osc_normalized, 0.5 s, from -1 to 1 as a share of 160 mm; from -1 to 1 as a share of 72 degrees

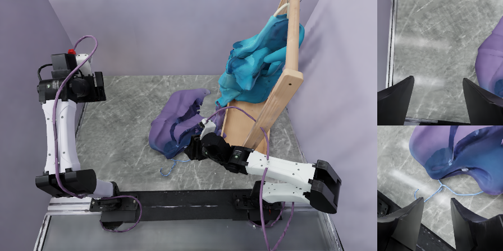R 183 -18 153, 61 58 -54, 39 -81 -43, 40. L 325 348 332, 68 6 -73, 10 -100 0, 71. Camera -186 3 956, 52 -2 -86, -2 -100 1

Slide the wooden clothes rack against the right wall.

[0.055, -0.502, -0.246, -0.287, 0.193, -0.296, 0.01, 0.000, 0.000, 0.000, 0.000, 0.000, 0.000, -0.65]
